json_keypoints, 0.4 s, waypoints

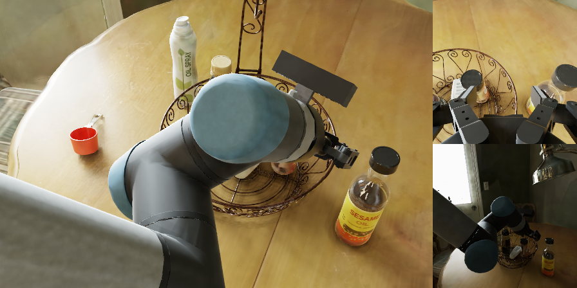R 614 -32 201, 67 19 -71, 27 -96 0, 74. Camera 260 -290 675, 37 53 -76, 82 -57 0
{"arm": {"points": [533.2, -55.4, 286.8, 601.5, 12.9, 201.5, 626.9, -77.7, 201.2]}}

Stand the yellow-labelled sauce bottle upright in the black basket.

{"arm": {"points": [533.0, -116.3, 329.7, 617.3, -68.4, 244.5, 617.7, -163.4, 244.5]}}
